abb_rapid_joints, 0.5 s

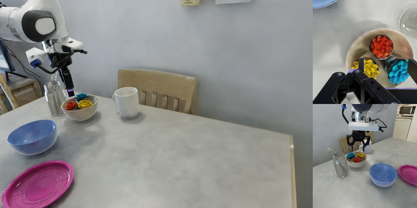R joints 18 51 -4 -67 9 122 39, 750 228 140, 5 11 -99, 49 86 13, 68. Camera 283 -465 431, 76 46 -45, 49 -87 -8
MoveAbsJ [17.7,50.7,-3.6,-67.0,8.9,122.4,38.5], vmax, fine, tool0;
g_MoveTo 67.9;

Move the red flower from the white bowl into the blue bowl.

MoveAbsJ [17.4,51.5,-3.3,-65.3,9.4,121.7,37.8], vmax, fine, tool0;
